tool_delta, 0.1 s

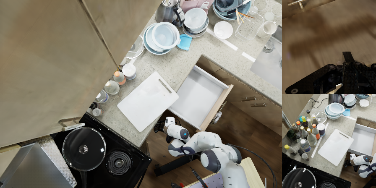R 105 1665 -108, -52 84 14, -68 -31 -67, 0. Camera 1436, 0 100 8, 100 0 0

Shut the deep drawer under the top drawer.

R490504503499500499501
